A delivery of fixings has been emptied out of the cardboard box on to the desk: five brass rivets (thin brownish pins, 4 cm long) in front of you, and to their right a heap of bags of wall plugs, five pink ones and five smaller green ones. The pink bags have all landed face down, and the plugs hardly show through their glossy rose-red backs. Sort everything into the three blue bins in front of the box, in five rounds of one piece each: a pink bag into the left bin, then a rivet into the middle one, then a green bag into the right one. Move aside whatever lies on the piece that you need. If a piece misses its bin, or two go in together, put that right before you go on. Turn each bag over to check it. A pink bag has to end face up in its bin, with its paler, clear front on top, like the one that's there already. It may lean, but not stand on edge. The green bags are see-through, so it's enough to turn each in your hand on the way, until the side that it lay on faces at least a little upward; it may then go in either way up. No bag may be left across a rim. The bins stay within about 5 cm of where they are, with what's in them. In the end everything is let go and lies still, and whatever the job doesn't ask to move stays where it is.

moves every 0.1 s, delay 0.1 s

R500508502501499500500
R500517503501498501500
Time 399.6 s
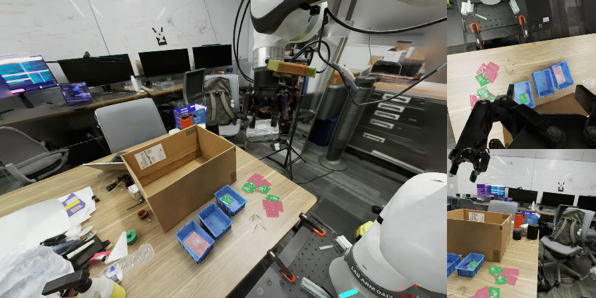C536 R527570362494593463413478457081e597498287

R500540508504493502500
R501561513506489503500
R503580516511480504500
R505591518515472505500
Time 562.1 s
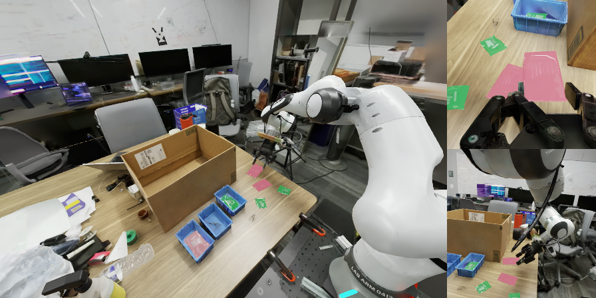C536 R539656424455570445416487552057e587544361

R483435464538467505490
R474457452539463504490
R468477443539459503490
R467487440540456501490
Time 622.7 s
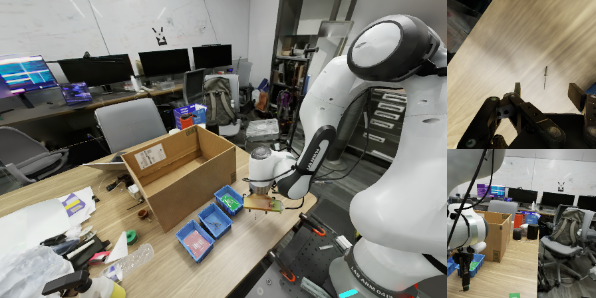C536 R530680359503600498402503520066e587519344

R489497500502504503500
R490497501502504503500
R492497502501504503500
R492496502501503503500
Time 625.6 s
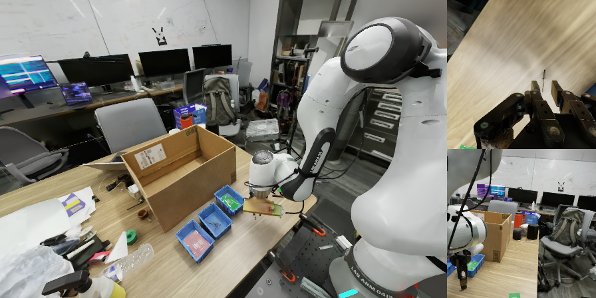C536 R529681358501600501402500520019e584520344

R494516498
R493514500
R493513501
R493512501
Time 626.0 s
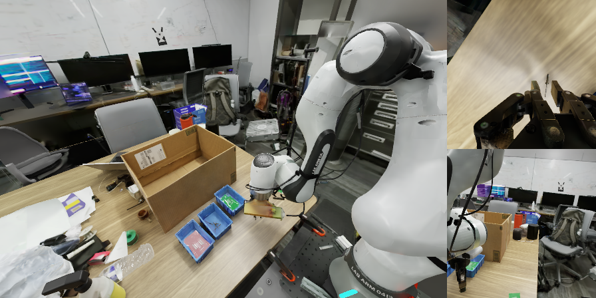C536 R529683357501600501402500520019e584521345

R493512501
R493511501
R493511501
R493510501
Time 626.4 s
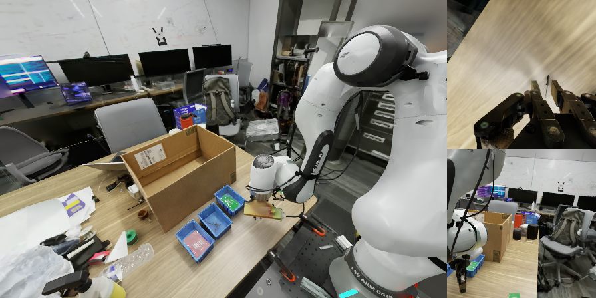C536 R529684357501600501402500520019e583522346

R493510501
R493509500
R493508500
R493508500
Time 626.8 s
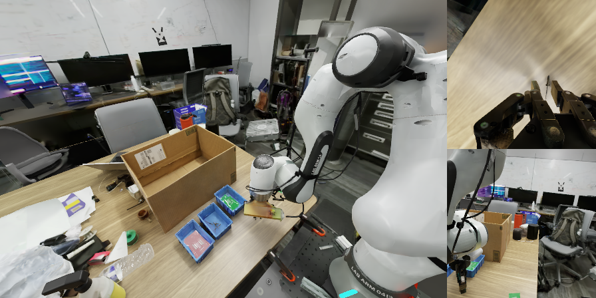C536 R529684357501600501402500520019e583523347

R493507501
R494507501
R496506500
R498504500
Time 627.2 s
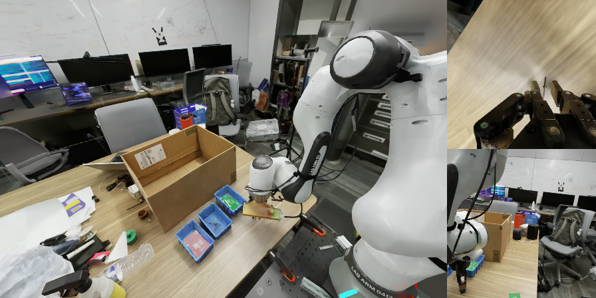C536 R528686358500600500402500520019e583524348

hold
hold
hold
R500499500500499499480
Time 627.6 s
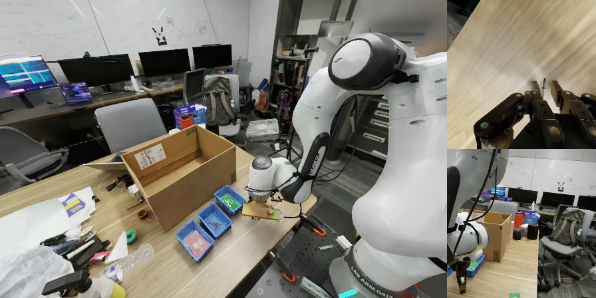C536 R528686358500600500402500521019e583525349

R500499500500499499480
R500499500500499499482
R502499499499499499492
R502491499
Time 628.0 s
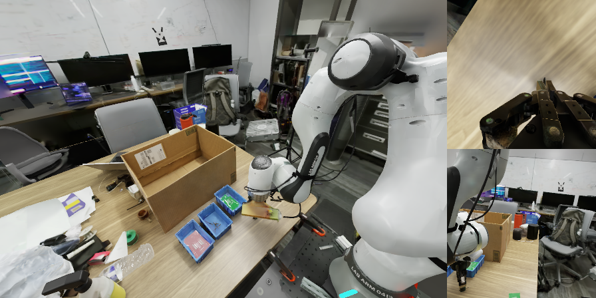C536 R527686358499600500402499520003e583525349

R501483499
R500461499505495500500
R501440500511489500497
R504422500521481500497
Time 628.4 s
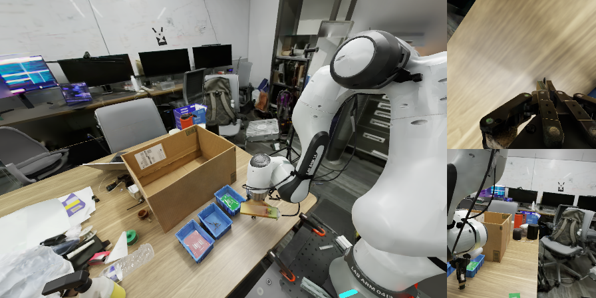C536 R523679358497600503401497514003e583518340

R507411500529475499497
R511411500537468496497
R513414500542464493497
R504426499542461489497
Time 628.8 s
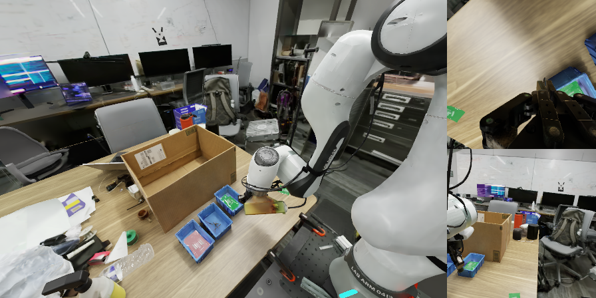C536 R521657359492595531402499479003e580505316

R494436498540460485497
R479455497533459480497
R469472498528458476497
R465488499517458473497
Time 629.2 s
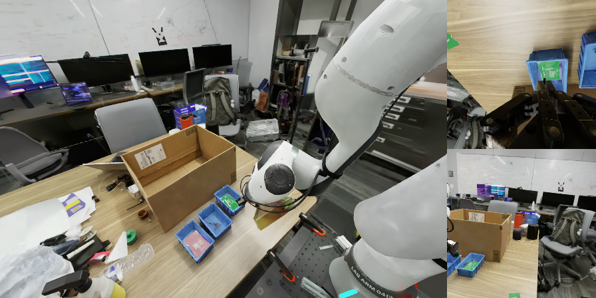C536 R512645356488582556422527444003e577500296

R463498499507461472497
R464504500497466474497
R464508499491469475497
R465511497486471478497
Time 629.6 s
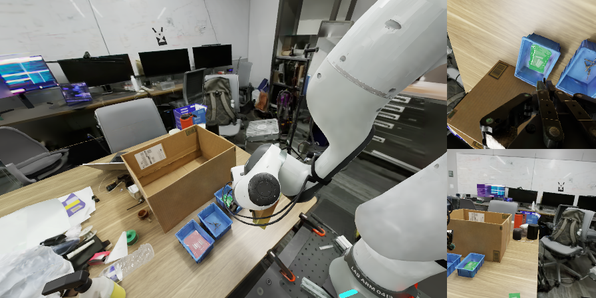C536 R502644356489584553451542424003e575501299

R467511496483473480497
R466512496481474482497
R464513496479474484497
R463523495477473486497e490526566
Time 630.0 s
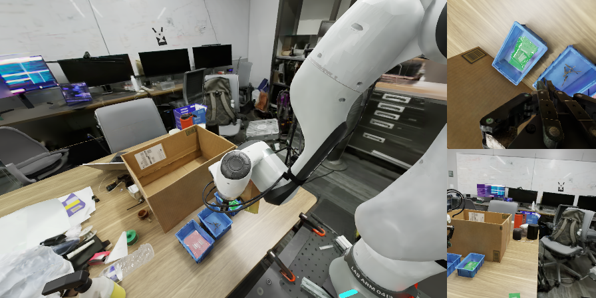C536 R490646354494594533484532407003e573505314

R462532493474472487497e488538578
R472554494473473489497
R481572494473474491497
R490577495479482494497
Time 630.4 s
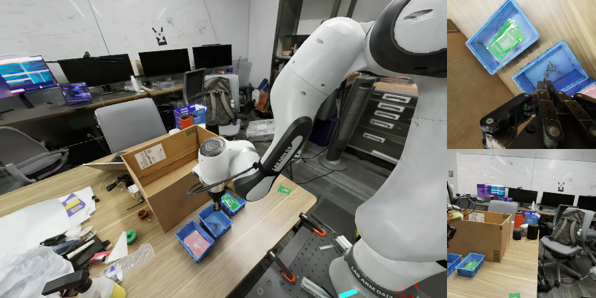C536 R484659353499599510512510401003e570516333

R493575496485489497497
R493558498492494498497
R492542500497496500497
R491525503500497501497
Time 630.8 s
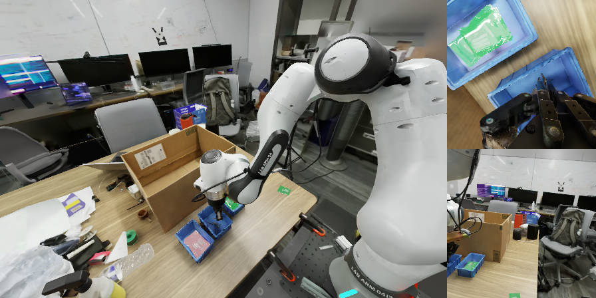C536 R484678351502600498518498402003e566529348

R491514506
R492505506
R493500506
R494497505
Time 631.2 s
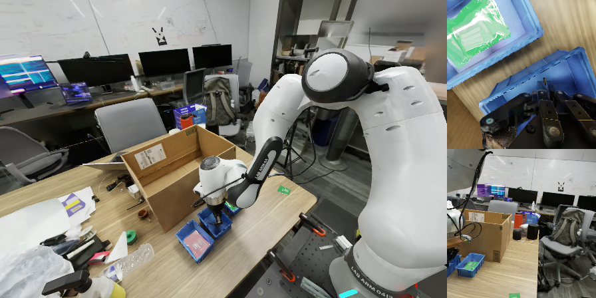C536 R483681351502600498520498402003e564533350

R495497505
R496497505
R497497504
R499497503
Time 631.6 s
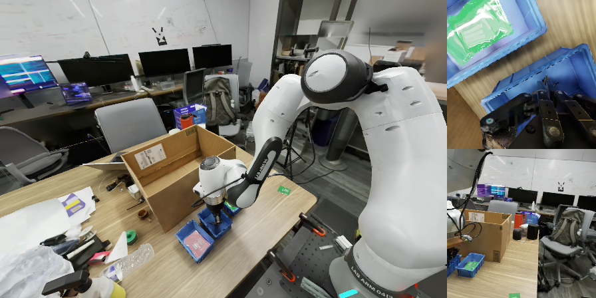C536 R482681352500600499519499402003e564533350

R500497502
R501497501
R501498501
R501498501
R502498501
R502498500
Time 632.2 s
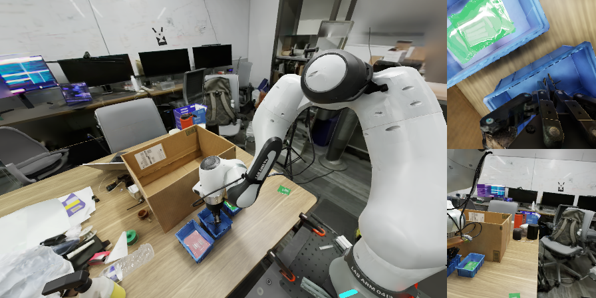C536 R482680352500600500519500402003e564533350

R502499500
R502500499
R502500498
R502500498
R502500498
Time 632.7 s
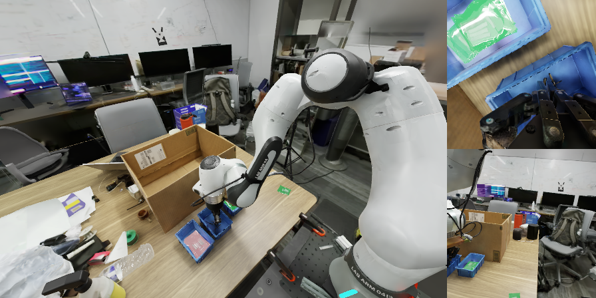C536 R482680352500600500519500402003e564533350

hold
hold
hold
hold
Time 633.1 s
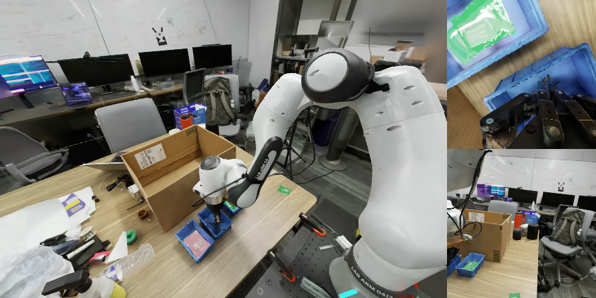C536 R482680352500600500519500402003e564532350

hold
R500492500500500500540
R500484500500500500540
R501465501500500500540
R503448500499500499540
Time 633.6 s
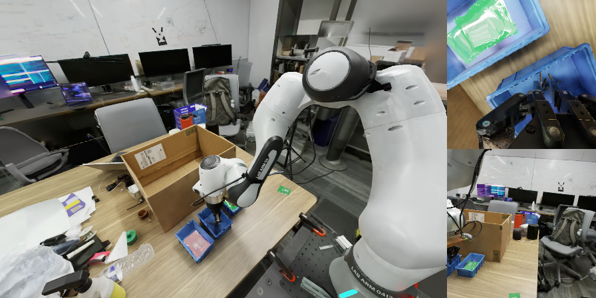C536 R481676353499600501519501402027e566529347

R518447506503498496540
R535453513507496492540
R559472522516492484533
R575486529522490478524
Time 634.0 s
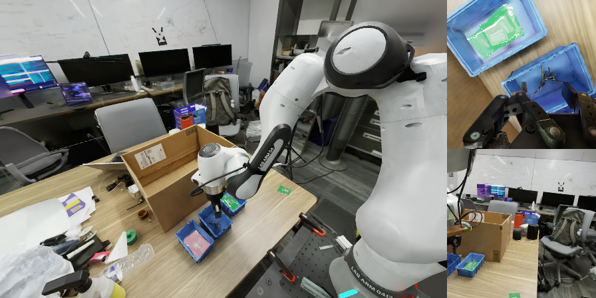C536 R489664358506599510522509403063e569520340

R582495534530486471515
R582499538535485466506
R577499537537483462500
R571498536537482460500e459513492
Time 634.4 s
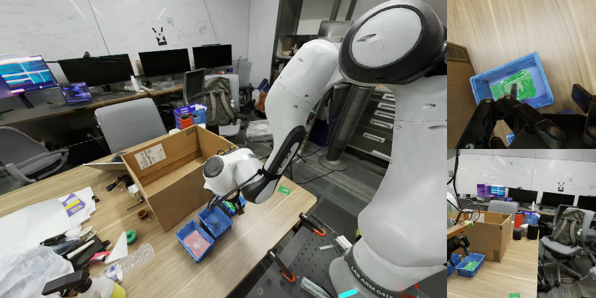C536 R513665367531586541541527413074e566516333

R570500538529481460500e462520503
R572505538521482460500
R576511540508484467500
R580515541497485472500
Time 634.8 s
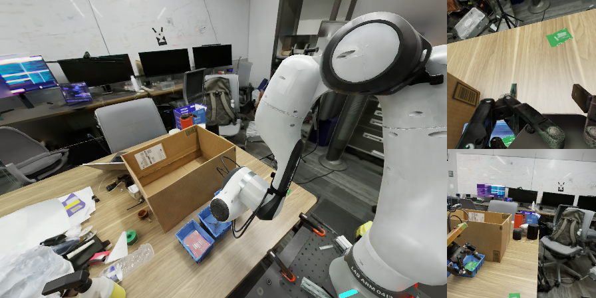C536 R538664380548554569568526432074e560518333

R583515541489488478500
R585513541485489483500
R575518534484492489500
R567520528486493493500
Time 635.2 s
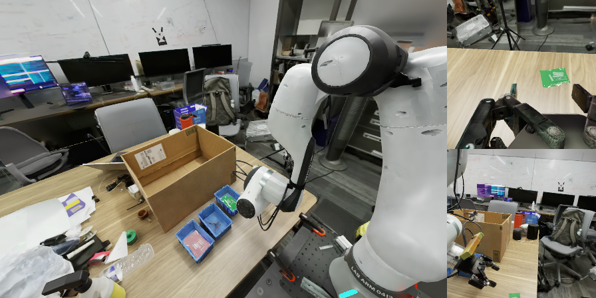C536 R563668393550553568577508437074e565520338

R544528517489494495500
R525536509491495496500
R508539502493496497500
R500541499495497498500
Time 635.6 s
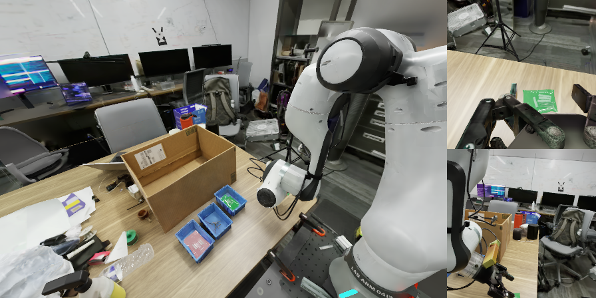C536 R573674396549556567579502439074e570522342

R497537500496498499500e489529525
R497532502e490527521
R497526503
R496523502
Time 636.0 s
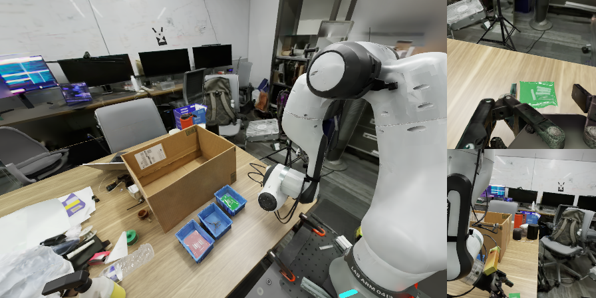C536 R573679396549557566580501440074e569525346

R497520502
R497519501
R498517501
R498517501
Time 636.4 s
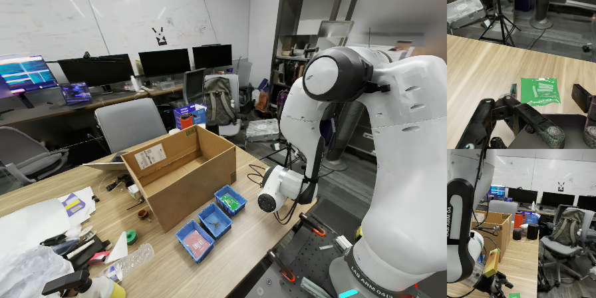C536 R573681396549557566580501440074e568527347

R498516501
R498516501
R498515501
R498514501
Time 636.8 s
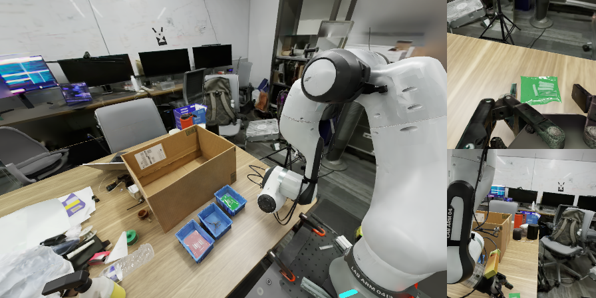C536 R573682396549557566580501440074e568528348

R498513501
R498512501
R498511501
R499508501
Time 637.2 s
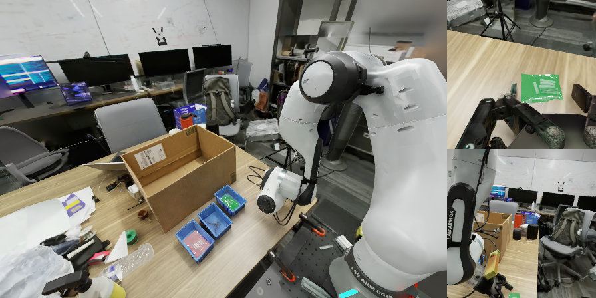C536 R572685396549558565580500440074e567530349

R500504502
hold
R500498501
R500498500
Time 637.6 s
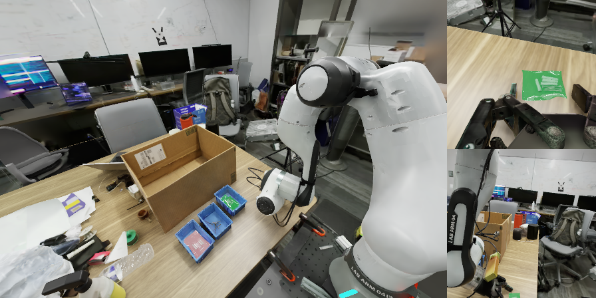C536 R572686396549557566580500440074e567532350

R500498499
R500498499
R500498499
R500498499
R500498499
R500498499
R500498499
R500498499
R500498499
R500498499
R500498499
R500498499
R500498500
R500498500
R500498500
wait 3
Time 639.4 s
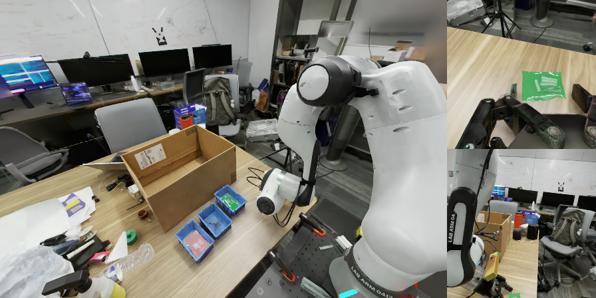C536 R572685396549557566580500440074e567531350

hold
hold
R500501500500501500460
R500501500500501500460
R500501500500501500460
